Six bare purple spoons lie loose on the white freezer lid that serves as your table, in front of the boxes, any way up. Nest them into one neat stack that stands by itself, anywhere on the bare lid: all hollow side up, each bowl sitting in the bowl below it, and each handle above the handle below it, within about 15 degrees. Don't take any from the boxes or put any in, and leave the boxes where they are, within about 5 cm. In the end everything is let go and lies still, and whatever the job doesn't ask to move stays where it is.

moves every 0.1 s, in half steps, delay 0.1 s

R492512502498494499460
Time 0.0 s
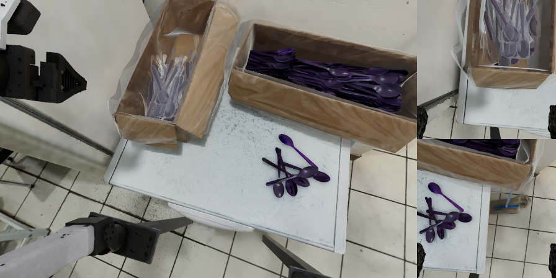C569 R586566272508590543598501480094 L430566303507589545599500484094

R482524502497488498460
R467548502496474495460
R455558503498460489473
R443572503499440483483
R437578509500422478500
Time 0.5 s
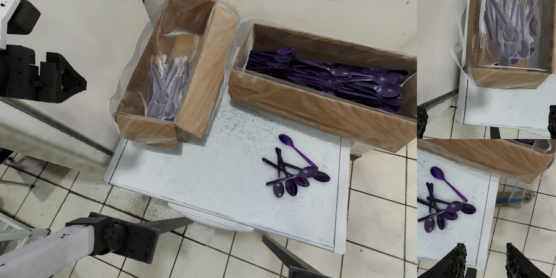C569 R579579271502593537600499496029 L430566303507589545599500484094

R435584512501408477500
R437584516501398477500
R438578517504392479500
R436574517506388480500
R431576517507386483500
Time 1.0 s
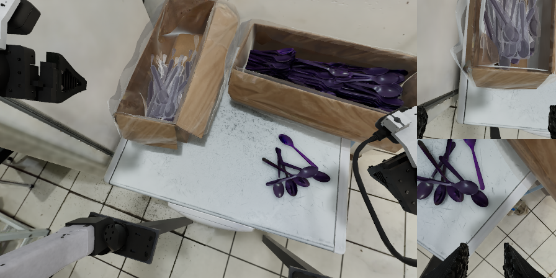C569 R567599271494596528584490554029 L430566303507589545599500484094

R430582516504384486500
R430590516503384488500
R428596515504384491500
R425600512504386493500
R422604513505390496500
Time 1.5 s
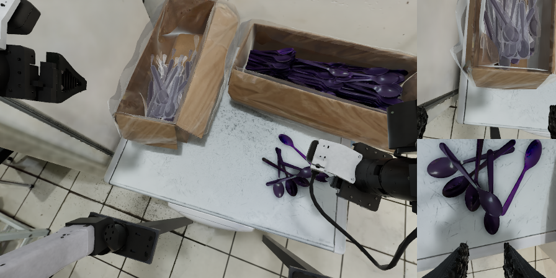C569 R554619271486597518528487595029 L430566303507589545599500484094

R427596512507404500500
R433588511509418501500
R449566512509440504500
R458552508507456504500
R472530506504472505500
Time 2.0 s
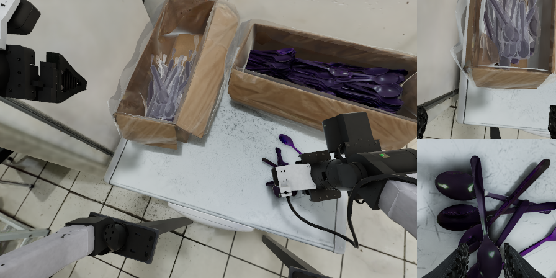C569 R545636273482598512482484597029 L430566303507589545599500484094

R479514498501482506500
R483506493498490506500
R484504487496492507500
R485504483494494506500
R483506482493494507500
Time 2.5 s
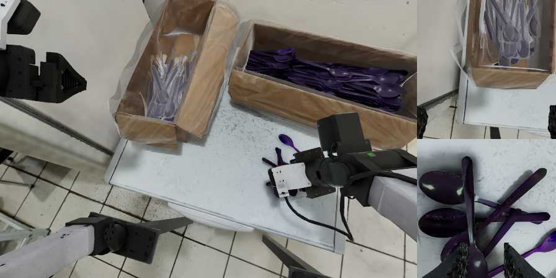C569 R544637275481597515477481595029 L430566303507589545599500484094

R488506482494496506500
R491504484493496503500
R496504488
R498502492
R500502493
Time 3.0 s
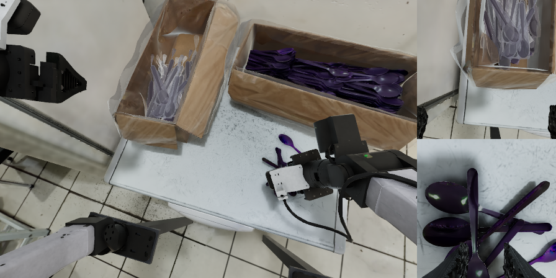C569 R542638274478597513475482595029 L430566303507589545599500484094

R502500494
hold
hold
hold
hold
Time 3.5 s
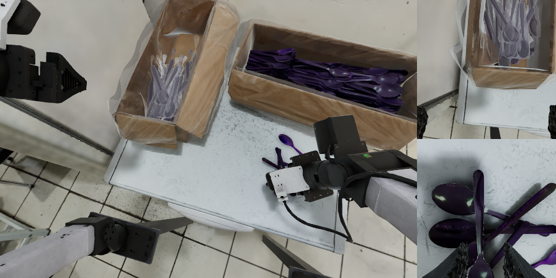C569 R542638273478597511475484595029 L430566303507589545599500484094

R501498503
R501498503
R501498503
R501498503
R501498503
R496518502493500500492
R493536500484498499492
R492550502478498497500
R492548504479500498500
R496532507487500498500
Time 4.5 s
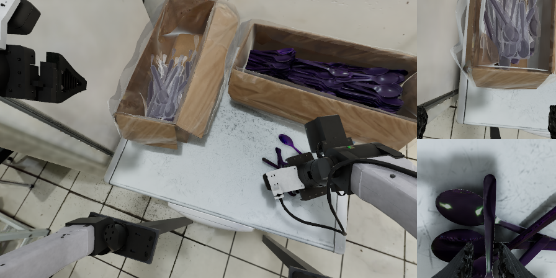C569 R541645272480598501474494596021 L430566303507589545599500484094

R498522506491502499500
R498512506
R498508506497502501500
R498506506
R497506508
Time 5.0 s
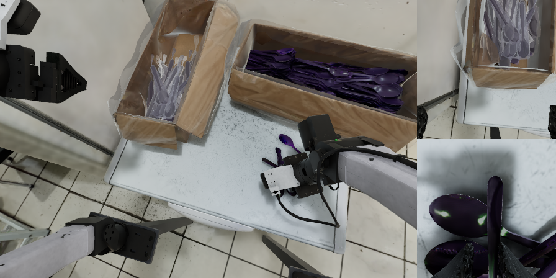C569 R541649271481598494473500596021 L430566303507589545599500484094

R499502509
R498500511
R498500511
R498500511
R498500511
R498500511
R497500508
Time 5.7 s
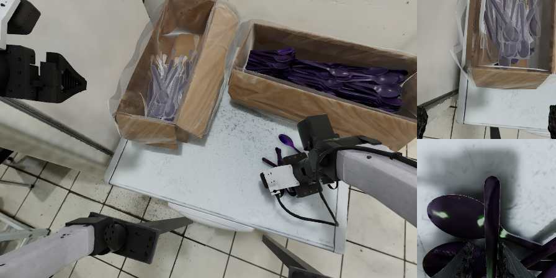C569 R541650272481598494473501596021 L430566303507589545599500484094

R499500504
hold
hold
hold
hold
hold
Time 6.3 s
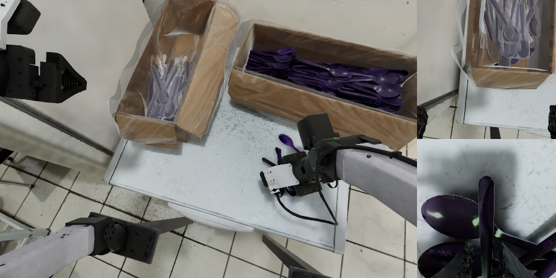C569 R541650272480598495474500596021 L430566303507589545599500484094

hold
R500500500498500499480
R500500500498500499480
R501500498498500499494
R501500498498500499494
R501500498498500499494
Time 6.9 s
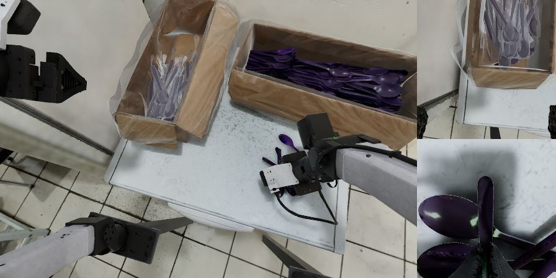C569 R541650273480598495474500597008 L430566303507589545599500484094

R501492498501500498494
R501482498504500501494
R497462493
R495440489
R479424467503522499494
R464420445500544500494
R450454419493570503494
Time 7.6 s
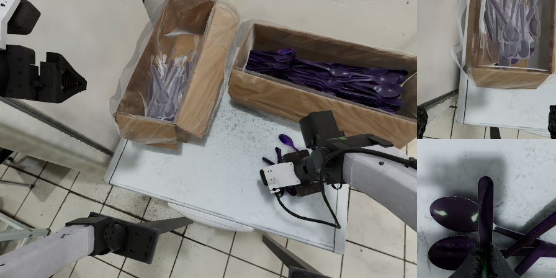C569 R537640272479598501481495598008 L430566303507589545599500484094

R451494396485590504494
R462536405481594507494
R467550437487592508494
R477548480497576508494
R481542504506558509494
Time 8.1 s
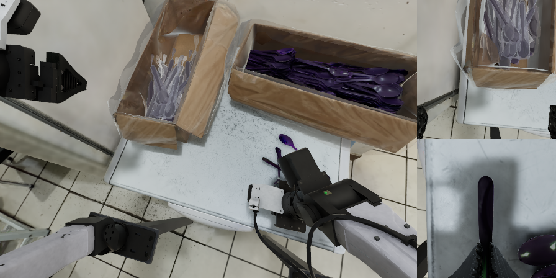C569 R530646252478598497528509596008 L430566303507589545599500484094

R485530519512536508494
R491528518510520507494
R495522516509510504494
R497518512508504503494
R497512508506502502494
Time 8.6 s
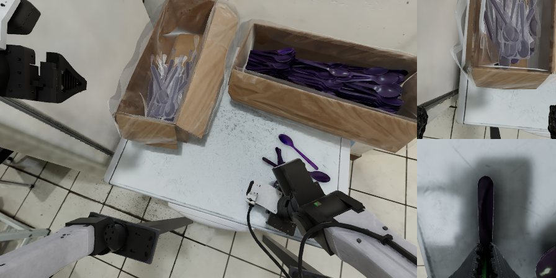C569 R529650254476597503542508590008 L430566303507589545599500484094

R499508504
R499506502
R500506500
R500506500
R501506498
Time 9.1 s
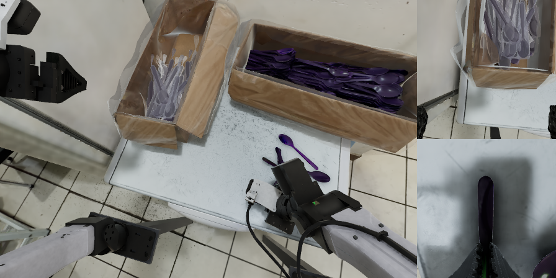C569 R528651255475597504543507590008 L430566303507589545599500484094

R501504498
hold
hold
hold
hold
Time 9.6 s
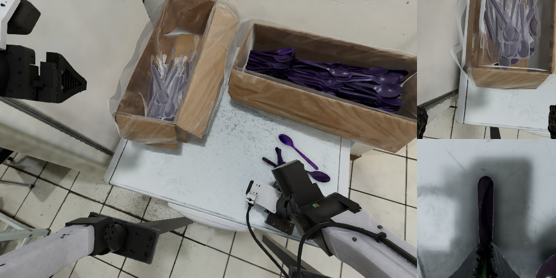C569 R528652254475597505542507590008 L430566303507589545599500484094

hold
hold
R502500501501500498521
R502500501501500498521
R502500501501500498516
hold
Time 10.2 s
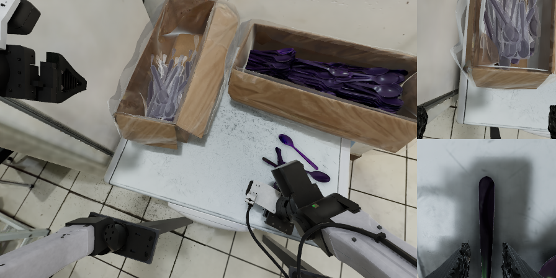C569 R528652254475597505542507591027 L430566303507589545599500484094

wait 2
R502496501
R502492501
R502486501
R502480501
R501472503
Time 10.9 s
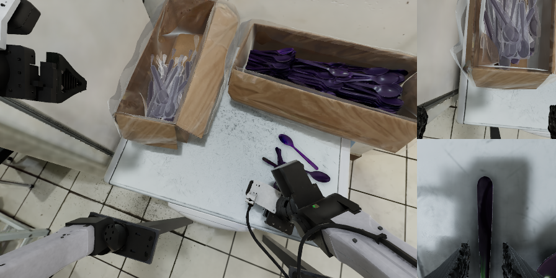C569 R528651255475597506542506591027 L430566303507589545599500484094

R500468500
R511456512500500500500
R521444526503500499500
R542436552511498498500
R563438568514494497500
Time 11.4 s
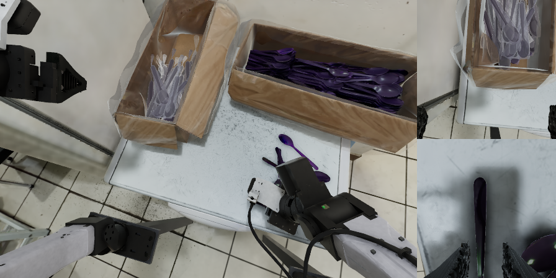C569 R530644258475596509544503590027 L430566303507589545599500484094

R583446584517488492500
R592454592521482490500
R587470586519478486500
R577486575514478486500
R557504555508480488500
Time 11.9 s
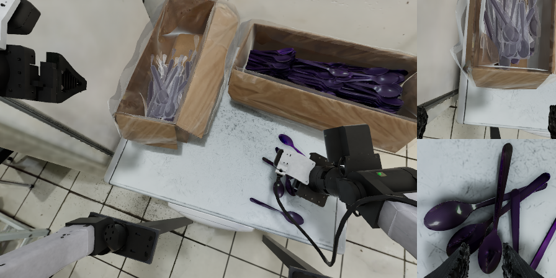C569 R547636276479595522541488590027 L430566303507589545599500484094

R543512543506484492500
R526508529503488495500
R515500524505492496500
R511492524507496497500
R511490524506498499500
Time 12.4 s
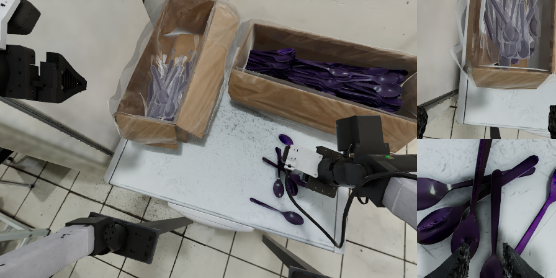C569 R551639278481596520536488593027 L430566303507589545599500484094

R509490523506498499500
R509492523
R508494517
R504500508
hold
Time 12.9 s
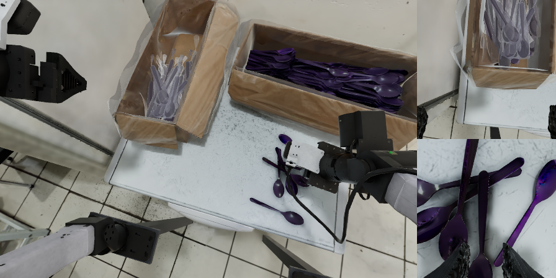C569 R552637281481596522535485593027 L430566303507589545599500484094

hold
hold
hold
R490520508492498502495
R480540513484498502495
R479556510477500502500
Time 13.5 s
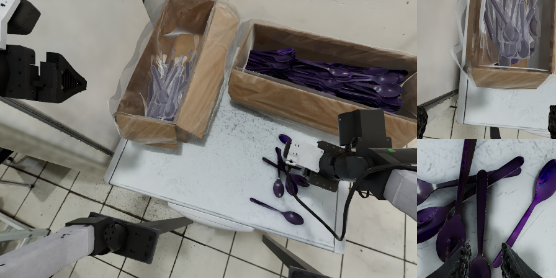C569 R552640282481596519535489593023 L430566303507589545599500484094

R480558501477502502500
R483542496482502502500
R487528494487502501500
R487516494492502502500
R487512494494502501500
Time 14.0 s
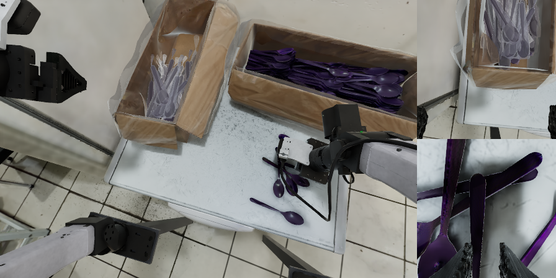C569 R551649284481598509535498594023 L430566303507589545599500484094

R491510492494502501500
R493508493494504501500
R493506493494502501500
R493504493
R494504491
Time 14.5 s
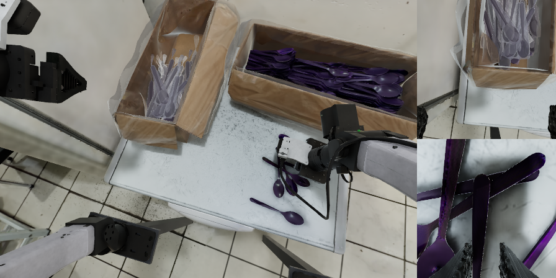C569 R551650284481598509535499594023 L430566303507589545599500484094

R492504490
R492504490
R492504490
R492502490
R494502491
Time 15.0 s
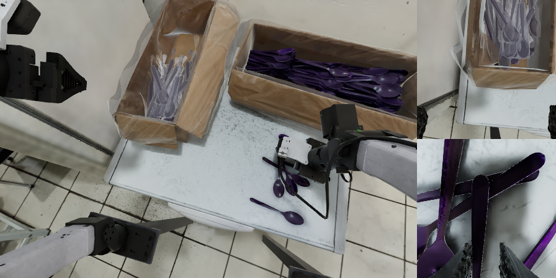C569 R551650284481598508536499593023 L430566303507589545599500484094

R497502491
R498502492
R498502492
R498502492
R498502492
R500502493
R499502494
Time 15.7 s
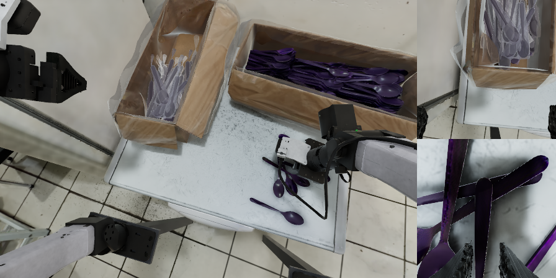C569 R551650283481598508536500593023 L430566303507589545599500484094

R499502494
R499502497
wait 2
R499488497
R499474497
R498450499512500501500
R498426506526500500500
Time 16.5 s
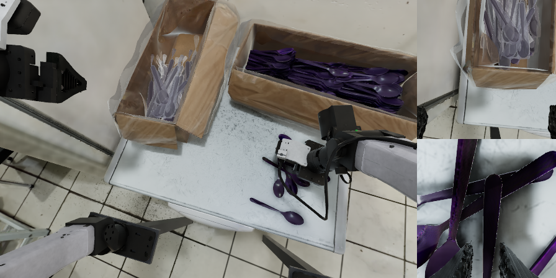C569 R551650282481598505536503593023 L430566303507589545599500484094

R499416512536500500500
R499422512536500500500
R501452513526500500500
R500472514516500501500
R501482517513500502500
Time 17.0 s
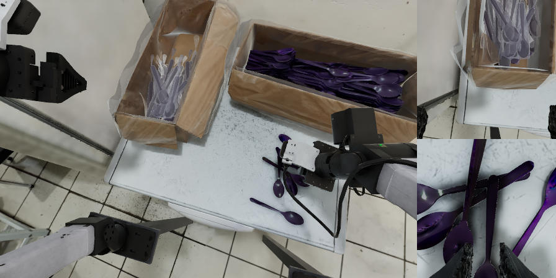C569 R550640280481597517536491593023 L430566303507589545599500484094

R500482519512502501500
R501482520514500500500
R501482520513500502500
R501484517512500501500
R500486514510500499500
R499492512507500500500
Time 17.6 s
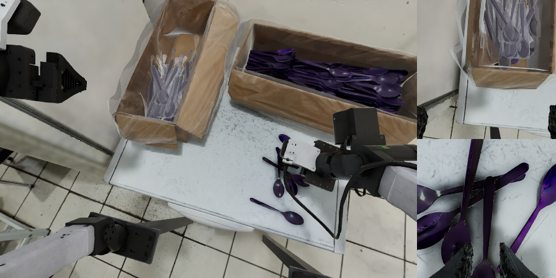C569 R550638282481596520536488592023 L430566303507589545599500484094

R501496506
hold
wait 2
R501522503492504502500
R501544506483506501500
R501564506476508501500
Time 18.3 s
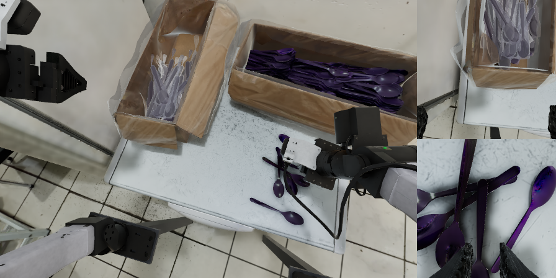C569 R550639282481596520537488592023 L430566303507589545599500484094

R500570507473510501500
R501550513483508501500
R500532514488506499500
R501520513493504500500
R501518510493502500500
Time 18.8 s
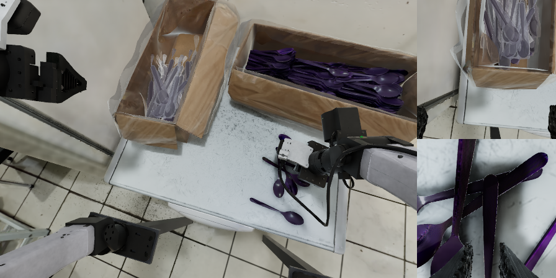C569 R551648283481598511540498592023 L430566303507589545599500484094

R500518507493502500500
R501518506493502500500
R501514506493502500500
R501512506
R501510506
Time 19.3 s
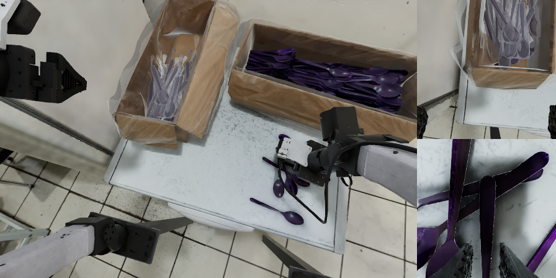C569 R551649283481598510540499592023 L430566303507589545599500484094

R499512504
R501512503
R500510500
R501504496
R501502496
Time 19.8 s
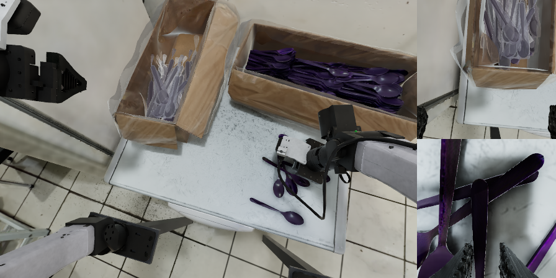C569 R550651284481598508541500591023 L430566303507589545599500484094

R501502496
R502502494
R500502493
R502500494
hold
